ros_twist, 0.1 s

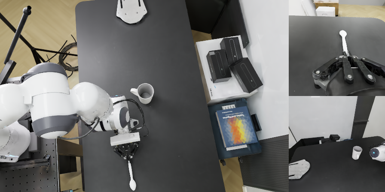R 476 -165 25, 1 -85 -53, -100 -1 0, 9. Camera 550 -195 1247, 5 28 -96, 99 -17 0

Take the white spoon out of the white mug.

twist: {linear: {x: -0.014, y: 0.002, z: 0.009}, angular: {x: -0.04, y: 0.01, z: -0.02}}
gripper: {position: 0.035}
